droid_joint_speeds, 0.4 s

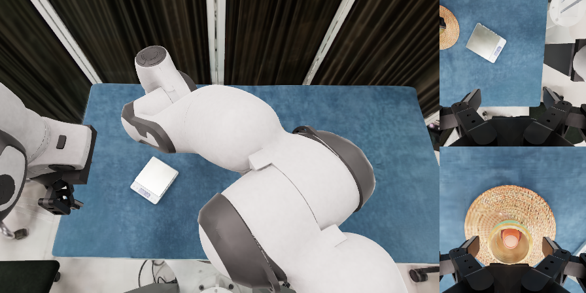R joints 30 44 3 -92 -3 135 78, 587 119 49, 0 0 -100, -100 -2 0, 85. L joints 1 -40 -1 -153 -1 111 45, 324 250 311, -4 -1 -100, -100 0 4, 85. Camera 176 -30 851, 38 0 -92, 0 -100 0

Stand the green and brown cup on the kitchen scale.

[0.00, 0.00, 0.00, 0.00, 0.00, 0.00, -0.01, 0.52, 0.00, 0.00, 0.00, 0.00, 0.00, 0.00, 0.00, 0.00]
